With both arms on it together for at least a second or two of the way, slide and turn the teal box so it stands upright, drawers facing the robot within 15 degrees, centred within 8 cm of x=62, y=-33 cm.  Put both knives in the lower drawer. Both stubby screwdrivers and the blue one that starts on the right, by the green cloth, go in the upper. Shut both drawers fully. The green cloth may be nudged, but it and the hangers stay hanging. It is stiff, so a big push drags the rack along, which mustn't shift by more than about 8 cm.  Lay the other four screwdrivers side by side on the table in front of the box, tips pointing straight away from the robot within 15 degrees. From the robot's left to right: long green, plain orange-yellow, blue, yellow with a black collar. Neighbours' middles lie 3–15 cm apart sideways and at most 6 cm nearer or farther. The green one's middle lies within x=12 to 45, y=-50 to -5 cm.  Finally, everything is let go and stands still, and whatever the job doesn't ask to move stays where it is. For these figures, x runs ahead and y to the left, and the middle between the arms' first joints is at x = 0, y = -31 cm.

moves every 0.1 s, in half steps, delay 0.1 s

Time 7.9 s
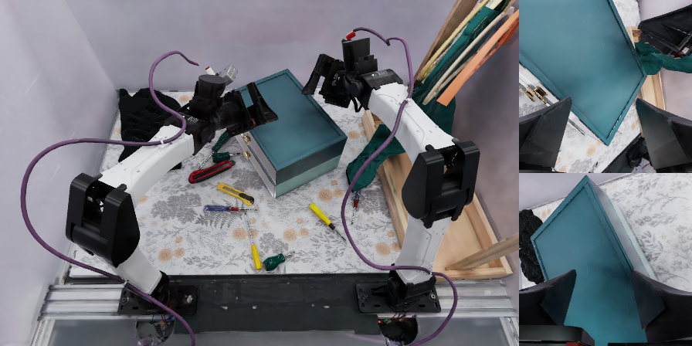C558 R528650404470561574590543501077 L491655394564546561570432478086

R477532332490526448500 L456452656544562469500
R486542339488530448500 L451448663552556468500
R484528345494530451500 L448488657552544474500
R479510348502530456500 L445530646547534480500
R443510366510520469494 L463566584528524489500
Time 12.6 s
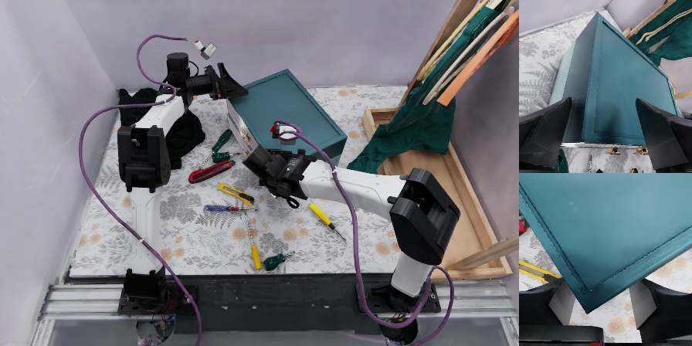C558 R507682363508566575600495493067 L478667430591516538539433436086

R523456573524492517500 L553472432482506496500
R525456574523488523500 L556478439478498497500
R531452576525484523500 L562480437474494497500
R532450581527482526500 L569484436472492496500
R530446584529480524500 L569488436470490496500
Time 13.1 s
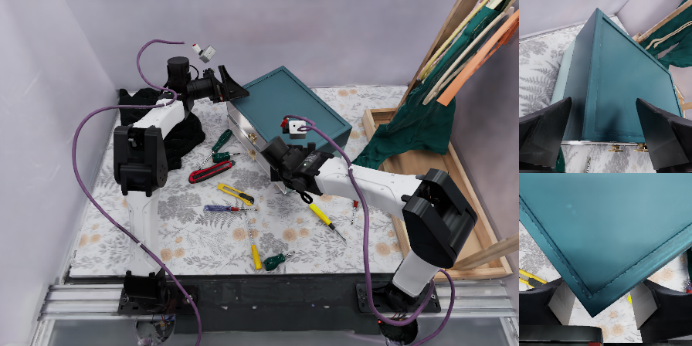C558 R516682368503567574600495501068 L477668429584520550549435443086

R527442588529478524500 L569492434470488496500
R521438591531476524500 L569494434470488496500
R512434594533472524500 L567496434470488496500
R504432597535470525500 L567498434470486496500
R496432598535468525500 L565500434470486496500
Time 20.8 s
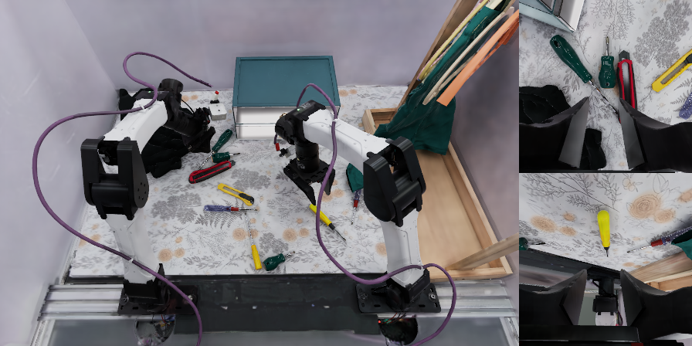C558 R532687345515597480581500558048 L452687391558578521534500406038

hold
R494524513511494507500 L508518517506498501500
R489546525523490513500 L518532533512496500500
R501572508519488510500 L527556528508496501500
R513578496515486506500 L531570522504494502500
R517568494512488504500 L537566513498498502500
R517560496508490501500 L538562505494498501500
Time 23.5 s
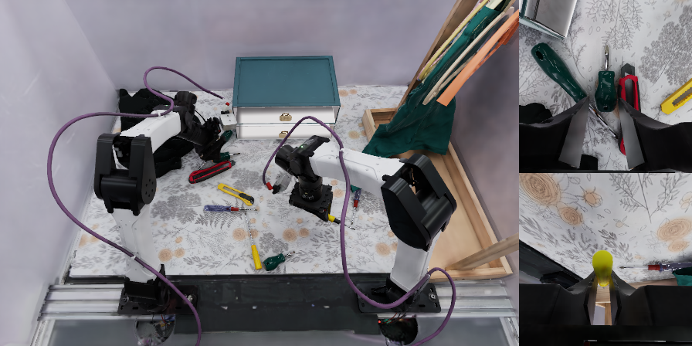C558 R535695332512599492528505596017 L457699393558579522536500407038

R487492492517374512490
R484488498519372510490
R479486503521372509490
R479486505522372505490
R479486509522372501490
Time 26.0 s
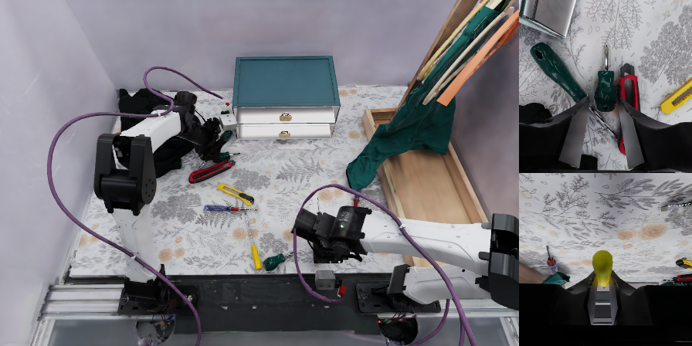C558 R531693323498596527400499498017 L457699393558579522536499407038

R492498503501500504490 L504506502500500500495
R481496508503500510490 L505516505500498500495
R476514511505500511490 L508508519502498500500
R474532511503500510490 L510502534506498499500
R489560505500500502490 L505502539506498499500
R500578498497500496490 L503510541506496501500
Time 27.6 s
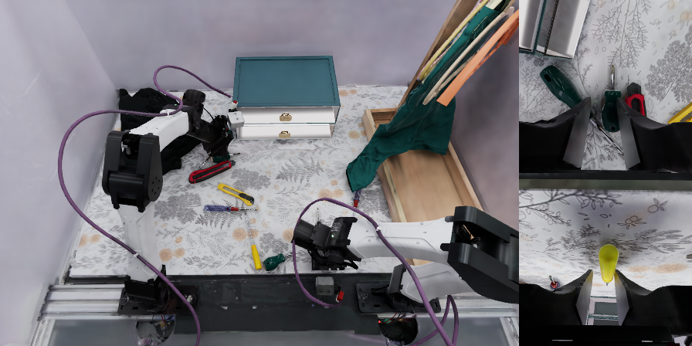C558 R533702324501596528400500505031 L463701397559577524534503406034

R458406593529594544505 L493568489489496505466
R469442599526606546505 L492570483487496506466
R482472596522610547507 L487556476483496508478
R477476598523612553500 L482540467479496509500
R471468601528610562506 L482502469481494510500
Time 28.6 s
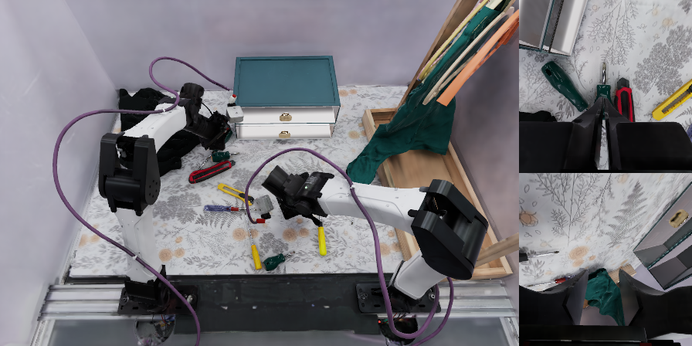C558 R522687357500582558475444579045 L463686394559576527538503407000

R462464610534598585506 L461478320484468502500
R462462612533596589500 L457490315479464503500
R459460616534592593505 L454474337486458502500
R457458617536590597500 L452462341486456502500
R457456617535586601505 L453466347492458499500
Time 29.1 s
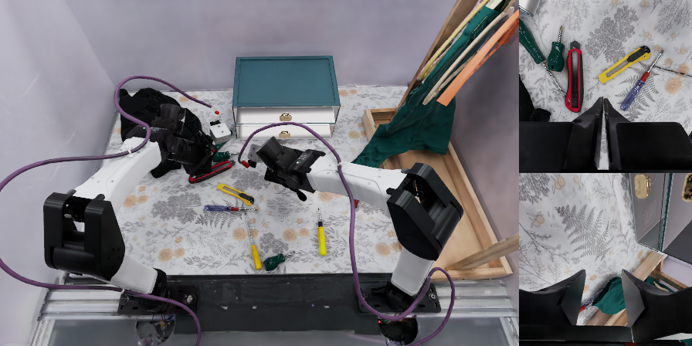C558 R517684374500571570542436565053 L456676358555577533553499415000

R457454619537584604500 L452474353496460498500
R456450621537580608506 L462494390500468498500
R456446623538578610500 L469502425502474498500
R460450620535568605505 L480516469496480499500
R465452617534560599500 L485526492490486503500
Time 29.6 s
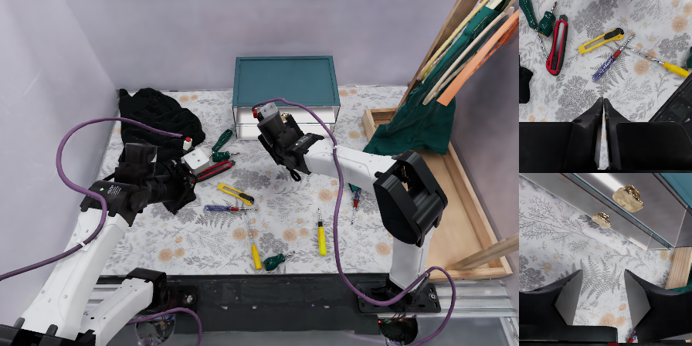C558 R512680391500559581590465525060 L451666336553570549565504424000

R471466615526546580500 L487532504487488504500
R475476616522534565500 L489528509489490505500
R483482605517524544500 L489526509489490505500
R492488592514518530500 L489526509491492505500
R492482563511512522500 L491522509492492503500
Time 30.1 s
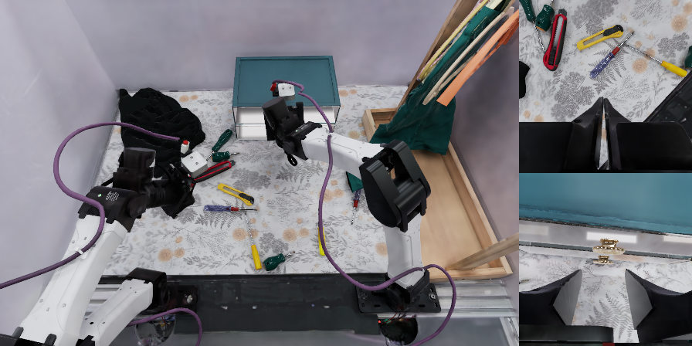C558 R510681407503552585600491502061 L450668336551572547567501426000

R490476545512506518500 L493514507496494501500
R490474533510504515500 L497500508
R490472529510504515500 L499496508
R490474529510504515500 L499494508
R490474529510502515500 L499494506
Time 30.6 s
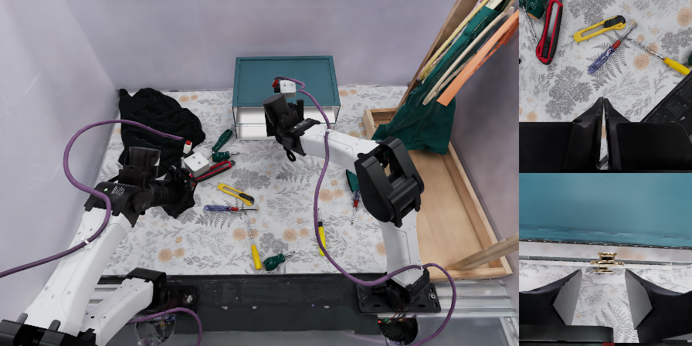C558 R510681409503551586600493501061 L450671336549575545568499427000

R491476527508502513500 L499494504
R495486520505502509500 L500496502
R495496509
R496504499
R497506496
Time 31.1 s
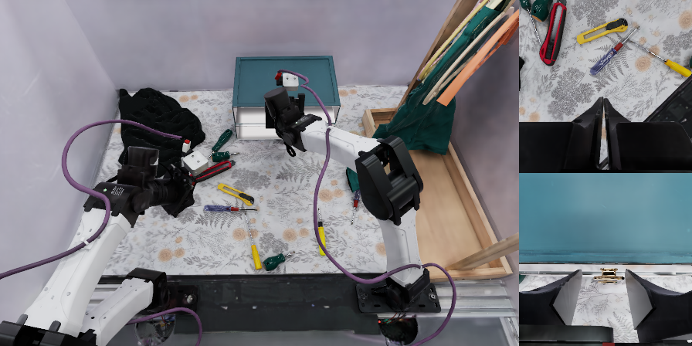C558 R509678413502548588600499498061 L450671337549574546569500428000

R499504496
R499502496
R501502496
hold
R501502496
R501502496
hold
hold
R501502496
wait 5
L502490545514510502514
L502480591528518502508
L488506627519520507514
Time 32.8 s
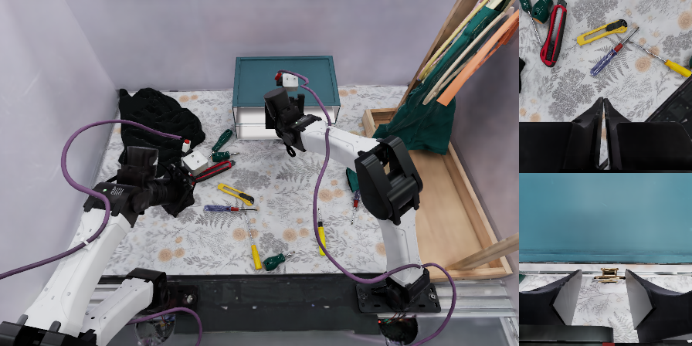C558 R509678413502548588600499499061 L450670339550572548567502426010

L475534648508520513505
L465558647493528519517
L463568634487536525512
L460558638484542528519
L460552640482546530511
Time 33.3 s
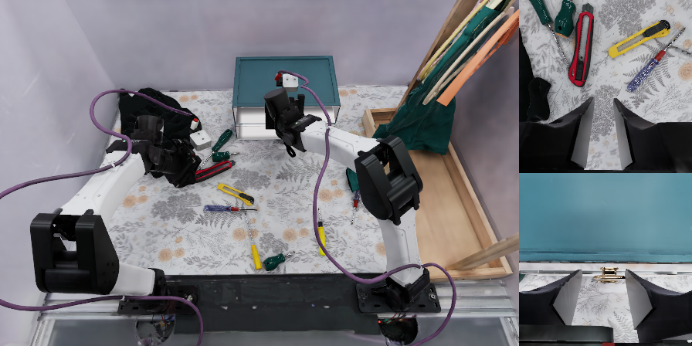C558 R509678413502548588600499499061 L443684366548581534556501417028

L475556652489538527515
L486564656495532524508
L504578591494522517506
L520586533491516511500
L524572487487508508500
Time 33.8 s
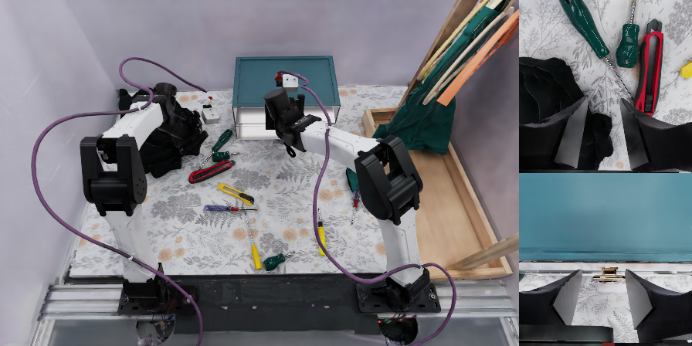C558 R509678413502548588600499499061 L441697394545586523541503409043

L528556483491506507500
L525548493493504507500
L519546494493502507500
L515544492493500507500
L513544490491500507500
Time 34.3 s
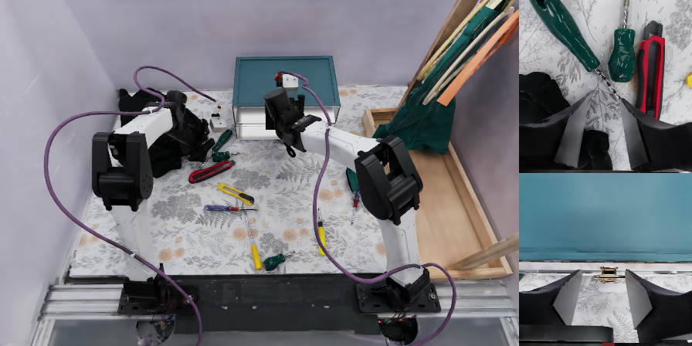C558 R509678413502548588600499499061 L445704394545587520537502407043

L513536490493498505505
L513532494493498505505
L512512487495496505516
L512494481499496504512
L515494476498496504515
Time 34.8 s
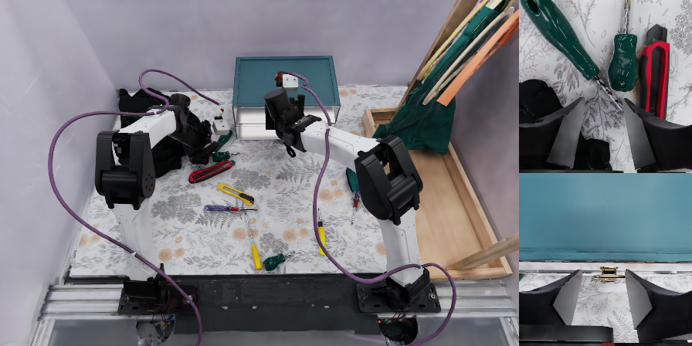C558 R509678413502548588600499499061 L446707394546587520537503407059

L517490474498498504507
L515484474493498505505
L511490465487498506500
L511458477492498503500
L513426490496498499500
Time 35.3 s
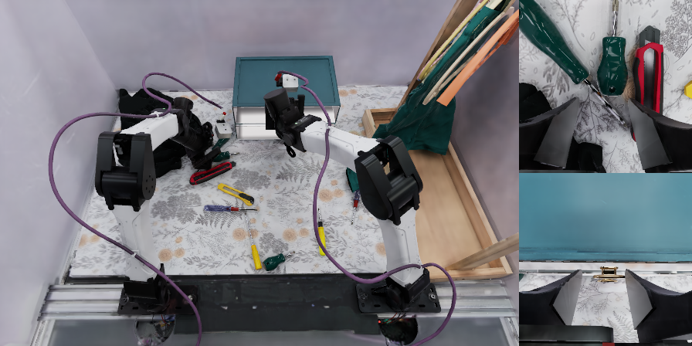C558 R509678413502548588600499499061 L447707391546587519536501407065

L538424503499502494490
L563428514502506488490
L572452507502510488483
L571476493497510492489
L550492486493506495492
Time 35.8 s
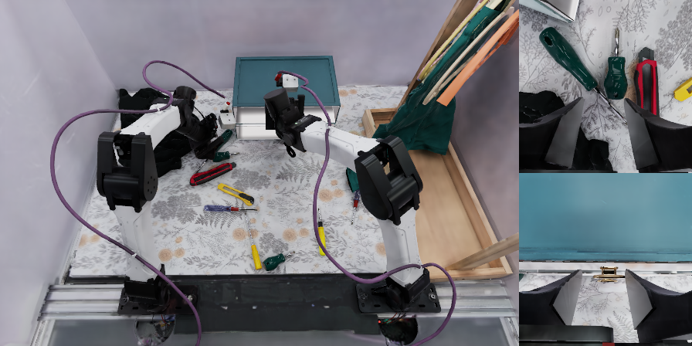C558 R509678413502548588600499499061 L454698395550584520532504405047

L530496486492502497500
L520496488492498499500
L513498490492498499500
L514498488492498499500
L514498488492498499500
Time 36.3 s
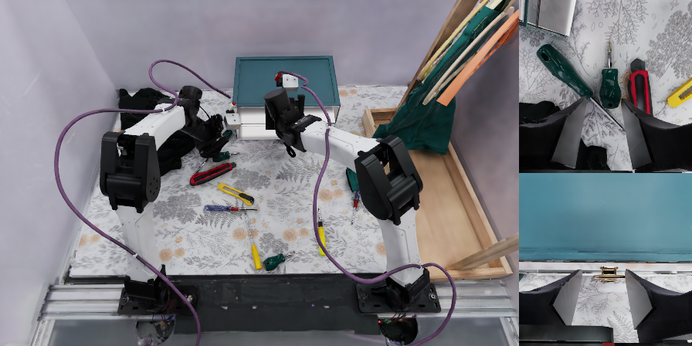C558 R509678413502548588600499499061 L457698394550584520531504405046

L513500490492500499500
L511500491494500499500
L507502495
L501506496
L498506498
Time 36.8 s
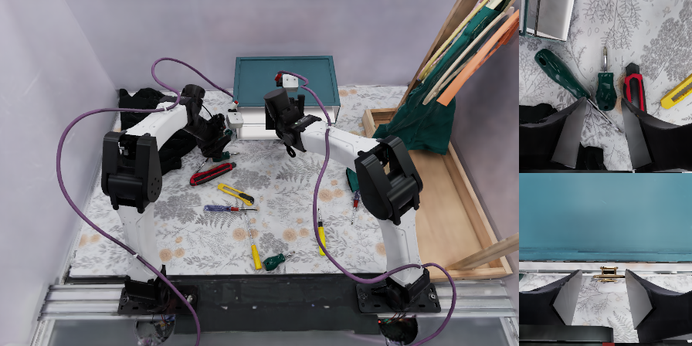C558 R509678413502548588600499499061 L458697393550585517531501405046

L498504500
hold
hold
hold
L503506510504500499488
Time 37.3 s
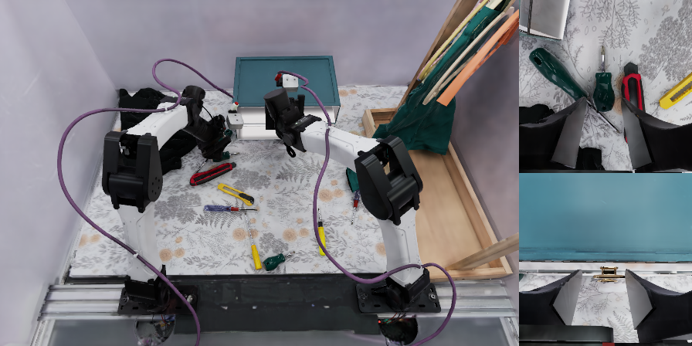C558 R509678413502548588600499499061 L458698393551585517531500405046

L508512519506500499488
L512522516504500499491
L515532512502498500500
L517532508
L520532505
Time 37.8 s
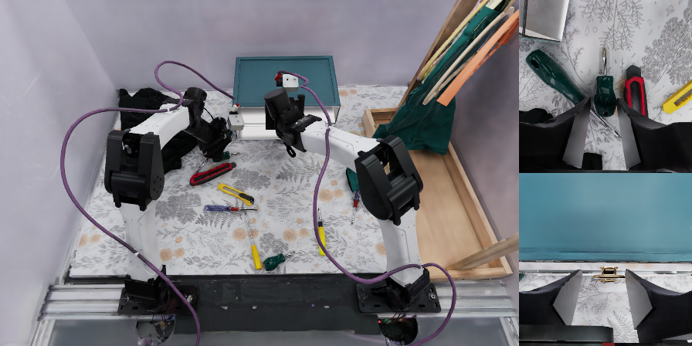C558 R509678413502548588600499499061 L460701394551585516531499405034

L516532502502500502500
L512536500
L508534501
L506532503
L504528502
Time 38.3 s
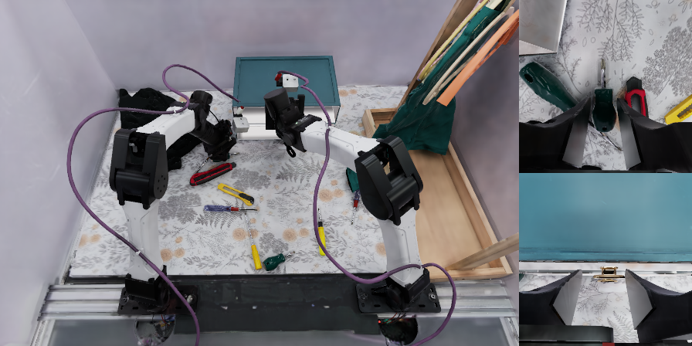C558 R509678413502548588600499499061 L463705394551584516531499405034

L504528502
L502528498
L501530496
L497530492498500504466
L495528489495500505466
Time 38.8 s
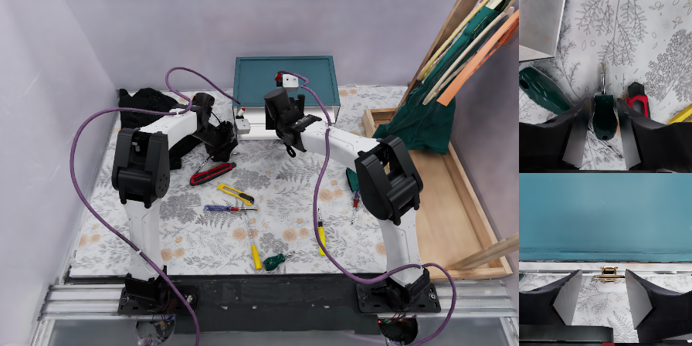C558 R509678413502548588600499499061 L463707394552584516531499405030

L494510483493500505471
L493494477491500505471
L491460473489498507471
L490424470489498507490
L490378485497490506490
L488340500507484505490
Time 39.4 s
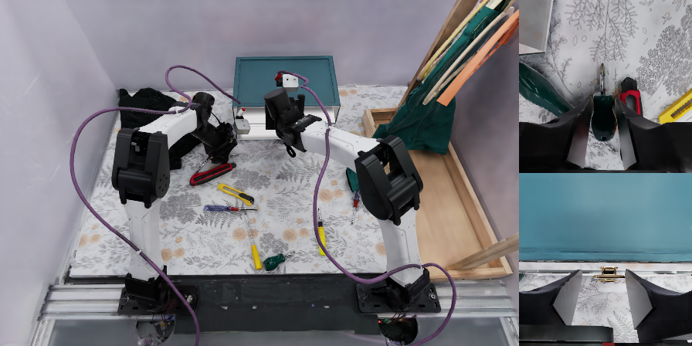C558 R509678413502548588600499499061 L463703392551586511532494405030

L477314489514474504490
L465304473516468504490
L457310460516464502490
L452320462516464500490
L465368475514472500490
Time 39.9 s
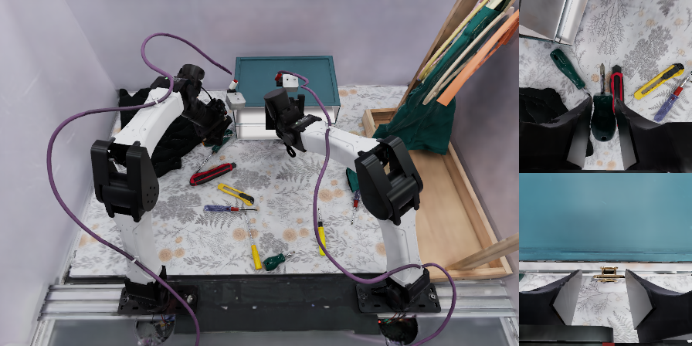C558 R509678413502548588600499499061 L462671389550583524544500410030

L471412488512478502490
L477456493506484503490
L480478497503488504490
L480480501505492505490
L479478503507492505490
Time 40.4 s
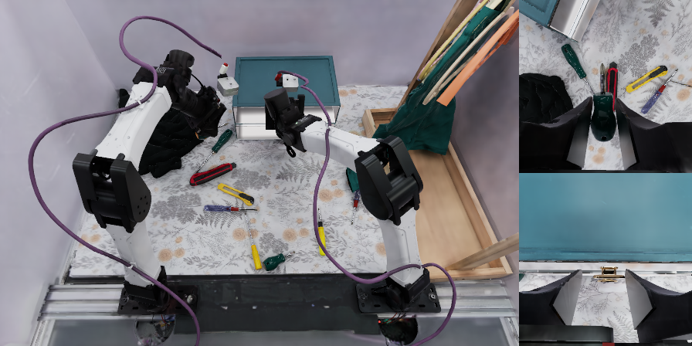C558 R509678413502548588600499499061 L460662387550582529550500413030

L481478506509494505490
L481478506509494505490
L483478506509494505490
L485478506510496503490
L491482505508498501490
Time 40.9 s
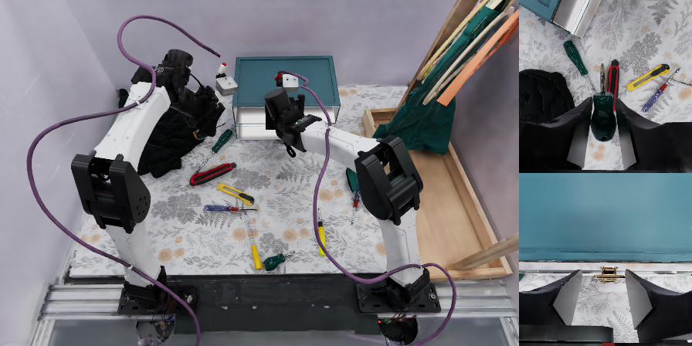C558 R509678413502548588600499499061 L458661387547582531552503415030

L498490504
L501500504
L503504504
L503506504
L503506504
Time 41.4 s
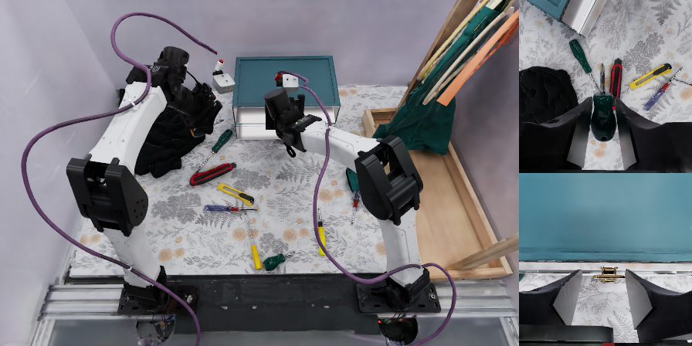C558 R509678413502548588600499499061 L458659387547581534553505415030

L502506502
L502506500
L502508498
L502508498
L502508498
L500508498
L500508498
L502508498
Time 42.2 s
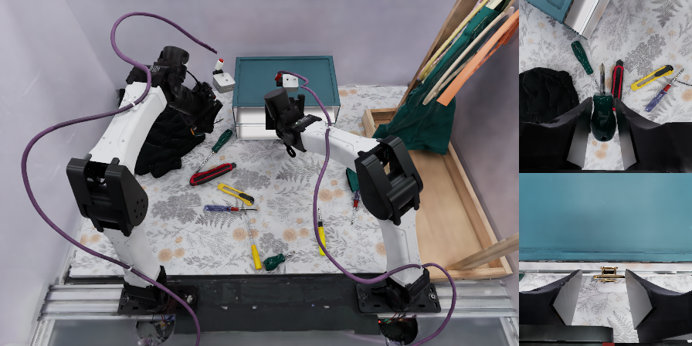C558 R509678413502548588600499499061 L458659388547581534553505415030

L502504498
L502504498
L502504500
R502502500500500500483 L502504498
R504502501500500500483
R504502501500500500460
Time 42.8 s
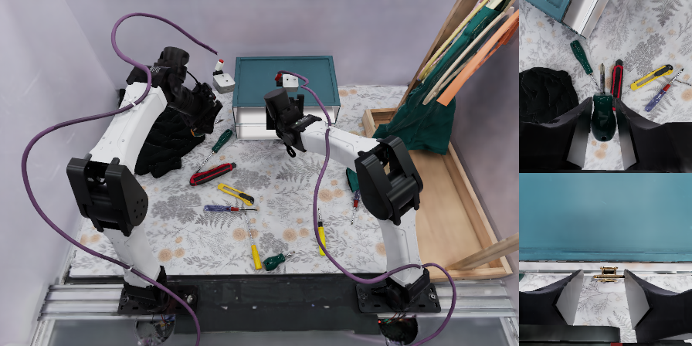C558 R510678413503548588600498498046 L458659388547581534553505415030

R498502500500496502466
R492496503503496506474
R491492505505498509474
R493480479507500509474
R496470453511504509490
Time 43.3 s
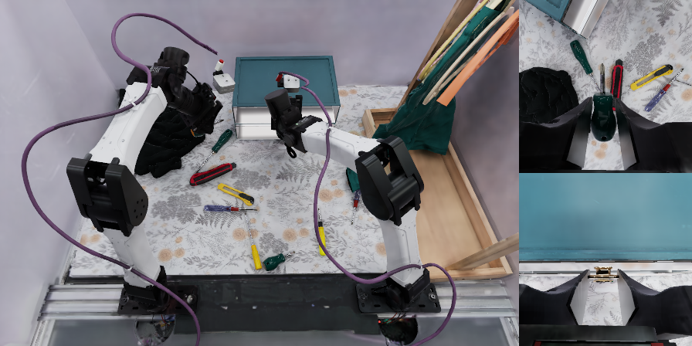C558 R511678412504547588600497497039 L458659387547581534553505415030

R499476413507504507490
R506482392507508507490
R509488380505508507490
R514492377505508505490
R516498377502506502490
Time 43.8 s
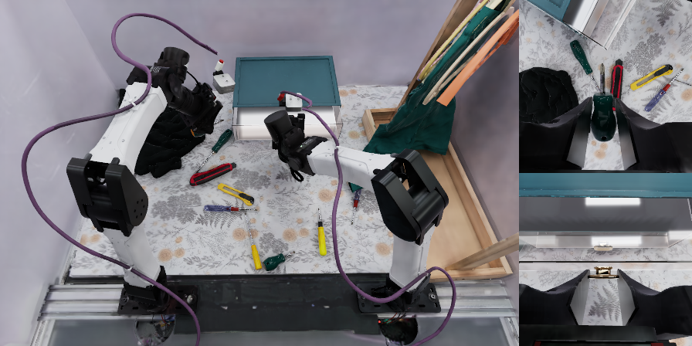C558 R512678390503548588600497498039 L458659387547581534553505415030

R516504375500504500490
R509502398500502500490
R504502418500500500490
R500502456 L495500507500488500490
R498500482 L492498515500478500490
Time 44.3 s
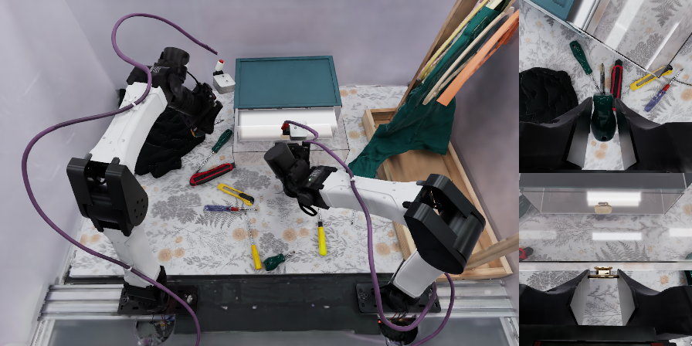C558 R513678370502548588600497500039 L458660387547581534553505415030

R507510489495504495525 L520482535507460495490
R518520486491506489525 L544468554513444492490
R518520454479492475524 L593468560516434486490
R514516423470478464500 L633472561519430480490
R494500406459456456500 L653492548517434480490
